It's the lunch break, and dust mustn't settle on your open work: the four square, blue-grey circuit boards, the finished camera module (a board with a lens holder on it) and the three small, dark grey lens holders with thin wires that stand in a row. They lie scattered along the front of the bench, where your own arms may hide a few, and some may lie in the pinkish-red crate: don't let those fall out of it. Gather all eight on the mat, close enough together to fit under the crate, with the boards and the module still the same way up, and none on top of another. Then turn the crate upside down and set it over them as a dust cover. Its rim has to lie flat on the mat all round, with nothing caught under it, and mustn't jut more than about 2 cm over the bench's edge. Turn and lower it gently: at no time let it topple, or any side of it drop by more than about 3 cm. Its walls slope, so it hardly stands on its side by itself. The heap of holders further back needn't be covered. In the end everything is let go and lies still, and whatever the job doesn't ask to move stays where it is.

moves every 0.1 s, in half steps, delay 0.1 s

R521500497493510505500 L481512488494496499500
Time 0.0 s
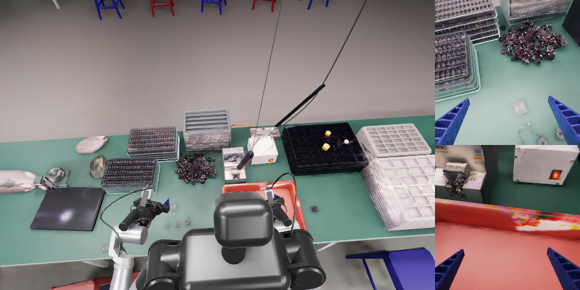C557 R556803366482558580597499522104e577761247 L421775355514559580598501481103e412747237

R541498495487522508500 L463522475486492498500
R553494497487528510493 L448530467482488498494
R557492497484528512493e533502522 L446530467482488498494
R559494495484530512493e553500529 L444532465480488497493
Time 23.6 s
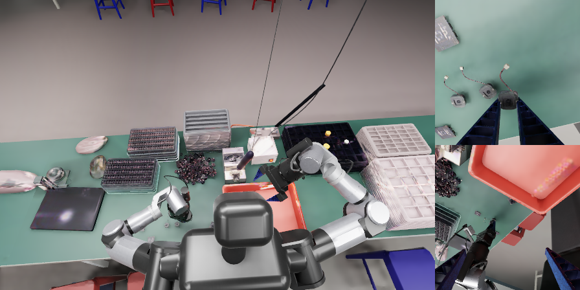C557 R543742348451587497550525417099e624702311 L446817335500600500597500478022e399736296

L430496495500484500490
L432496495500484500490
L430496493500484500490
L430498493500484500490
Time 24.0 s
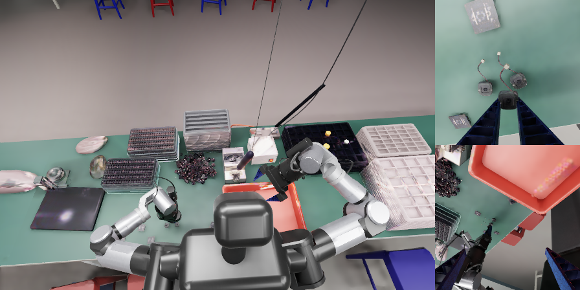C557 R543742348451587497550525417099e624702311 L432816334500600500599500488022e393730289

L428500495500484502490
L430502495500484502490
L436518494500484500490
L440532494500484500490
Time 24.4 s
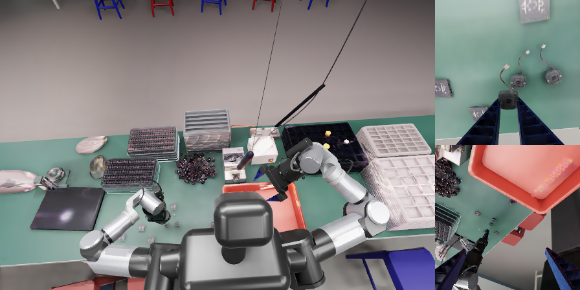C557 R543742348451587497550525417099e624702311 L418817333500600500600500500022e389724283

L456542494500488500490
L470546498500492500490
L488540496
L496530498e511528495
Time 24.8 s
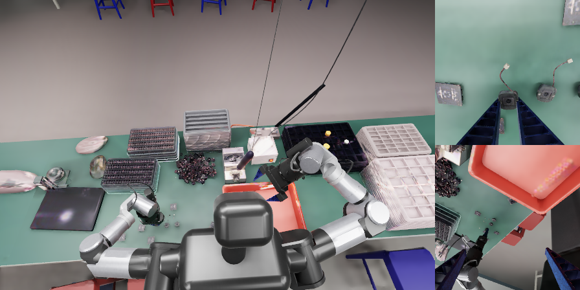C557 R543742348451587497550525417099e624702311 L410825332500600500600500507022e389726281

L500516500500500500524e507520495
L498504500500498500524
L496500501500500502517
hold
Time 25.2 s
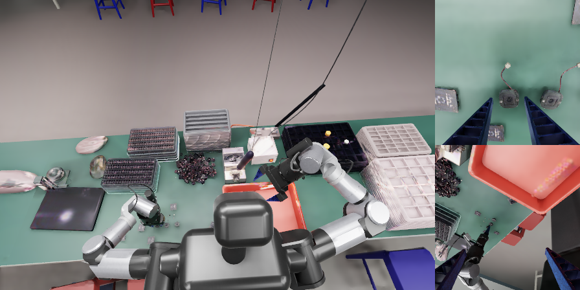C557 R543742348451587497550525417099e624702311 L410828332500600500600500507044e390729280

hold
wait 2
L500488500
L500474500
L500446502
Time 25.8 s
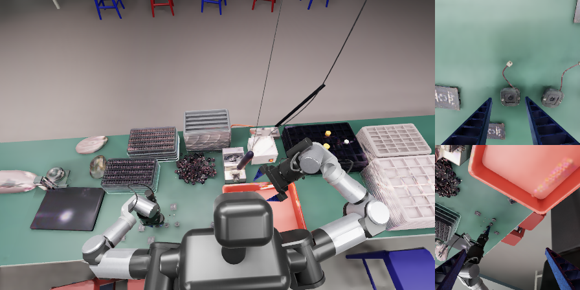C557 R543742348451587497550525417099e624702311 L410827332500600499600500507045e390728280

L502428502
L499454504
L501486504
L502498498
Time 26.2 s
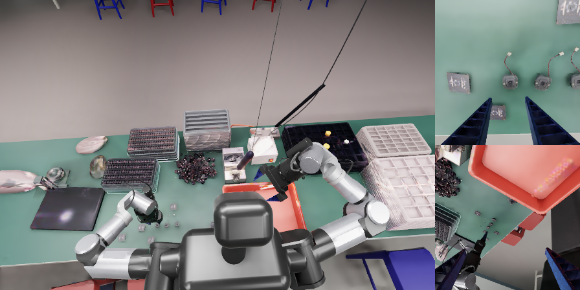C557 R543742348451587497550525417099e624702311 L410817332499600500600501507045e388722280

L502498500
L500500500
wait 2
L526500501500504500500
L550500500500510500500
L570502501500514498500
L570502501500514498500
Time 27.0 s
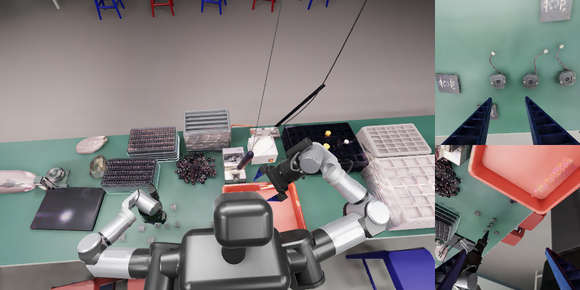C557 R543742348451587497550525417099e624702311 L416817332499600500600501503045e389725282

L572502501502514498500
L570502501502514500500
L573502499500514500505
L572502501500514500505
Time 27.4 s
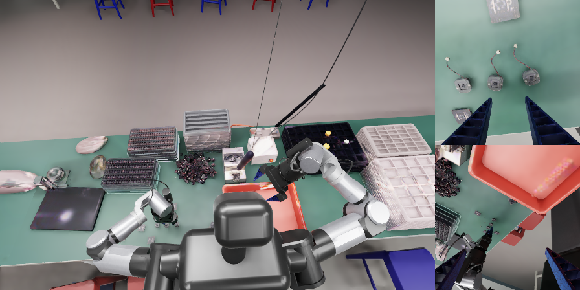C557 R543742348451587497550525417099e624702311 L431818332499600500600501494046e392731286

L570502501500514500500
L570502501500514498500
L570502501500514498500
L570502501500514500500
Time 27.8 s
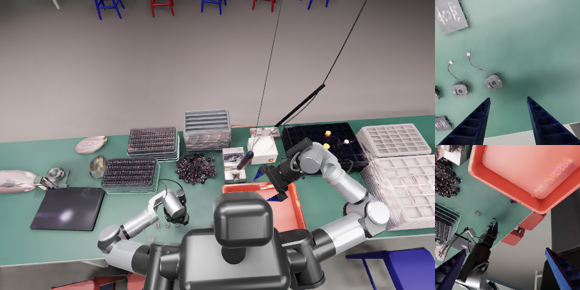C557 R543742348451587497550525417099e624702311 L445818332500600500599500484049e399738293

L572500501500514500500
L570500501500514500500
L568502501500514500506
L568504501500514500506
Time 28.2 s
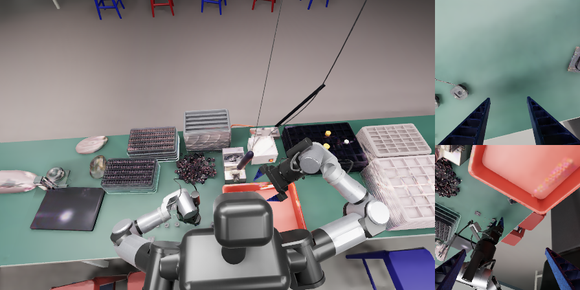C557 R543742348451587497550525417099e624702311 L460818332500600500597500474051e407744300

L568504501500512500500e542502550
L566502500500512500500e544494554
L538500503500510502500
L534502500500508500500
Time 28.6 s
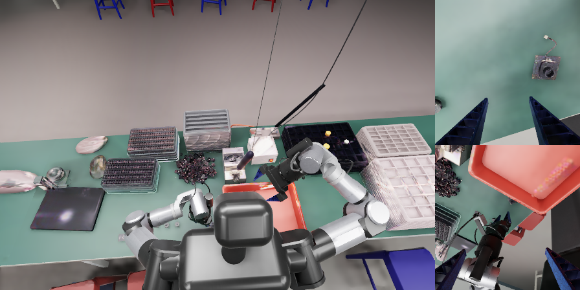C557 R543742348451587497550525417099e624702311 L473819332500600500594500466055e416746309

L538504501500508500500
L542502501500508500500e532490534
L522502503e514480532
L518500502502504502500
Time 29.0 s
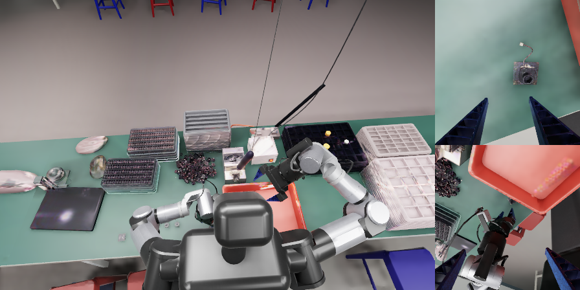C557 R543742348451587497550525417099e624702311 L481819332500600500592500461055e421746314

L520502501500504500500
L522502501
L516502502500504500500e513486522
L514500500e511480524
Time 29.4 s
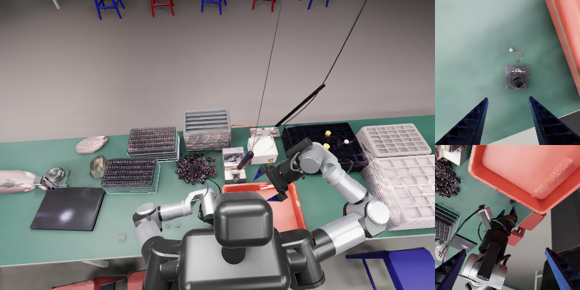C557 R543742348451587497550525417099e624702311 L485819332500600499591500459055e424744317

L510500503
L510502501500502502500
L512502502
L510502501
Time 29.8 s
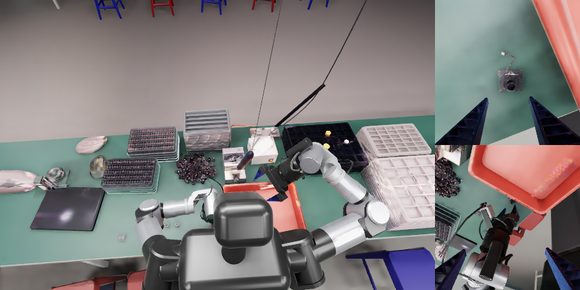C557 R543742348451587497550525417099e624702311 L487819332500600500591500458055e426742320

L506502499500502500500e504484515
Le500484514
L498500504
hold
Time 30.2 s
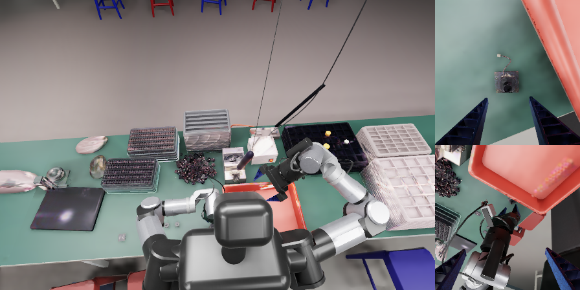C557 R543742348451587497550525417099e624702311 L488819332500600500590500457055e427741321

hold
L498510502
L496520501
L494530497500498500500
L496534498
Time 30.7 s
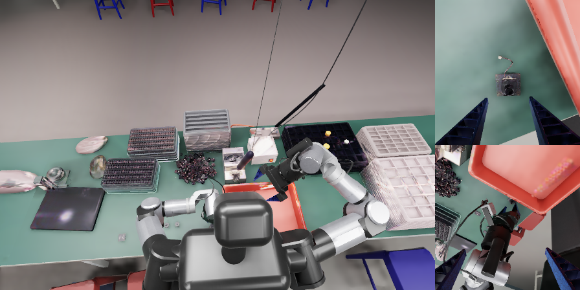C557 R543742348451587497550525417099e624702311 L488822333500600500590500457055e427741321

L498532498
L500528498
L500522498
L500518498
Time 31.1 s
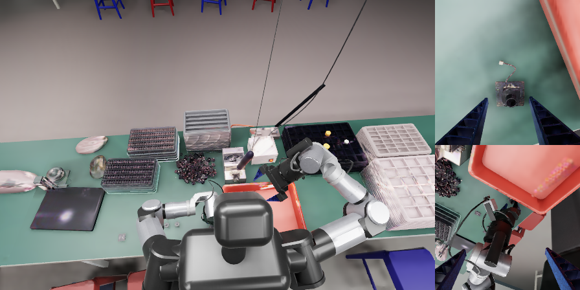C557 R543742348451587497550525417099e624702311 L487828333500600500591500458055e428744319

L502510498500500500463
L502504498500500500463
L502502498500500500478
L500502498500500500483
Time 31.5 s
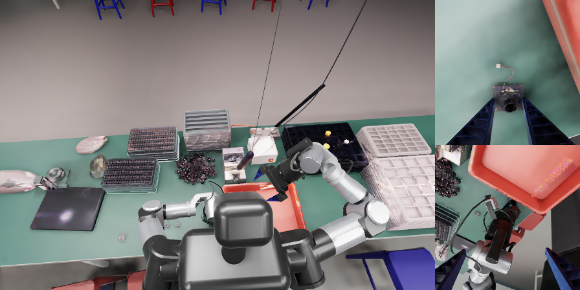C557 R543742348451587497550525417099e624702311 L487829333500600500591500458037e428744319

L500502498500500500483
L500500500500500500483
L500488500
L500474500
L500446502
L501428504
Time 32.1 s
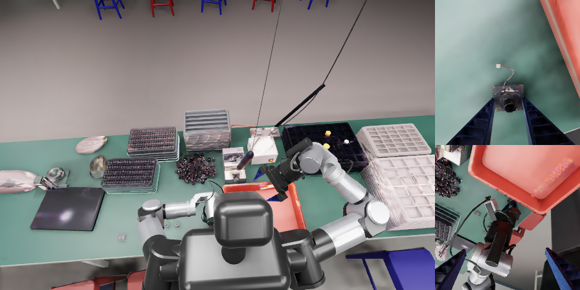C557 R543742348451587497550525417099e624702311 L487826332499600499591500458037e428743320

L503452506
L501484504
hold
hold
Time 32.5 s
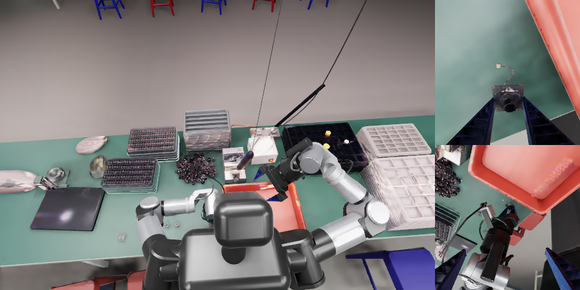C557 R543742348451587497550525417099e624702311 L488818332500600500590500457037e426740321

hold
L478500495500502500490
L461502489500504500490
L449504485500506500490
L444504483500508500490
L438506480500510500490
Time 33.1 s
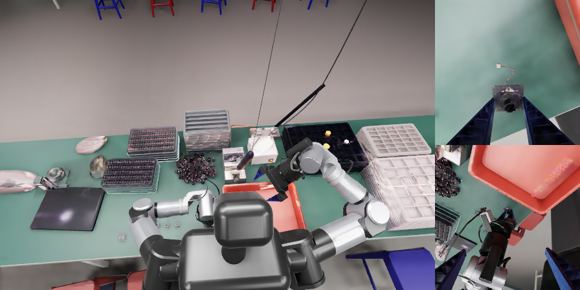C557 R543742348451587497550525417099e624702311 L479819330500600500589500455037e419738318

L440506478500510500490
L440506478500508500490
L440506480498508500490
L438506480498508500490
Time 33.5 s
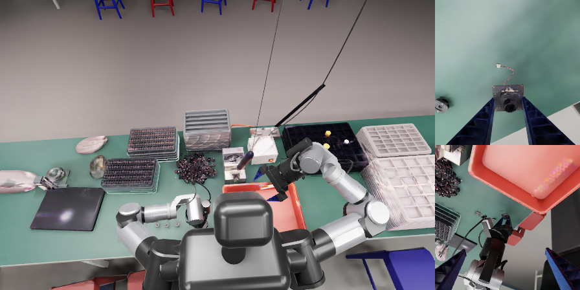C557 R543742348451587497550525417099e624702311 L466820327499600500586501449037e408734312

L438506480500508500490
L438506480500508500490
L440506478500508500490
L438506480500508500490
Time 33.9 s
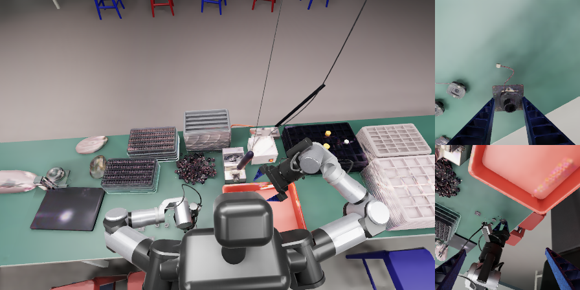C557 R543742348451587497550525417099e624702311 L453821323499600500583501444037e398727304

L438506478498508500490e466474453
L438506480500508500490e468472452
L442504482500506498490
L440506482500508500490
